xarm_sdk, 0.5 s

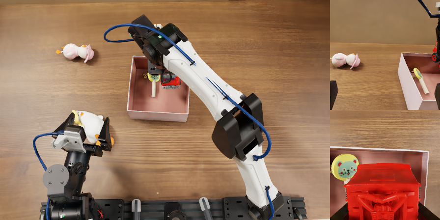R 417 2 137, 30 -15 -94, -5 -99 14, 48. L 240 225 182, 98 -18 -7, -18 -98 7, 95. Camera 32 26 896, 31 -1 -95, -2 -100 0
right.set_servo_cartesian([416.5, 2.3, 136.6, 171.3, -17.5, -0.3])
right.set_gripper_position(430)
left.set_servo_cartesian([240.2, 224.9, 181.6, 133.8, -84.1, 35.9])
left.set_gripper_position(850)

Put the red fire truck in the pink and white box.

right.set_servo_cartesian([416.0, 2.6, 60.9, 166.1, -12.7, 1.1])
right.set_gripper_position(398)
